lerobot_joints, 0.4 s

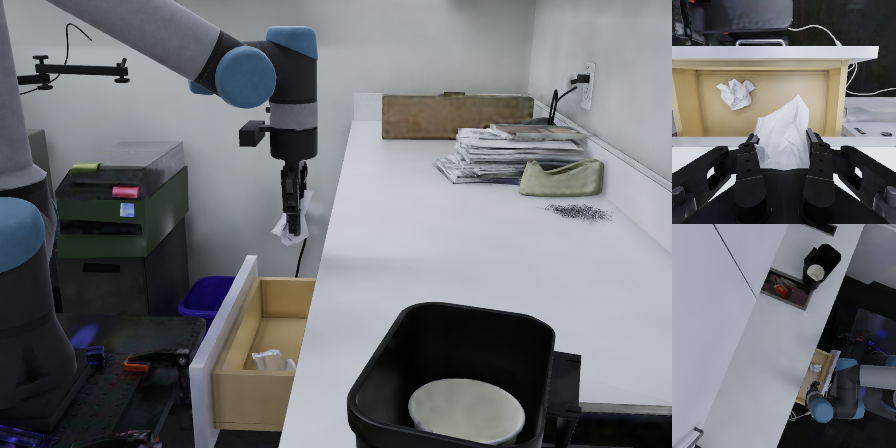R joints -162 -92 123 -121 -90 -159, 356 260 71, 0 0 -100, 4 100 0, 40. Camera 437 -780 409, -1 95 -31, 100 1 0
{"j1.pos": -161.7, "j2.pos": -92.1, "j3.pos": 123.3, "j4.pos": -121.2, "j5.pos": -89.9, "j6.pos": -159.1, "grip.pos": 47}

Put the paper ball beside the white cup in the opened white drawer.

{"j1.pos": -159.8, "j2.pos": -83.3, "j3.pos": 130.5, "j4.pos": -136.9, "j5.pos": -89.9, "j6.pos": -157.2, "grip.pos": 2}
